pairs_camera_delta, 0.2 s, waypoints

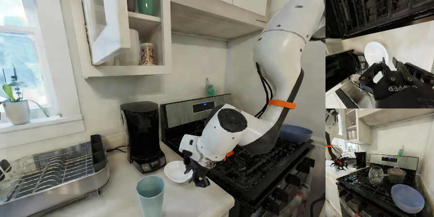R 110 277 536, -18 74 65, 38 66 -65, 32. Camera 453, -4 -97 -22

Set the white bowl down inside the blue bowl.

position x=-8 y=+21 z=+13 rotation rx=-0.8 ry=+0.1 rz=-0.3 grip=+1
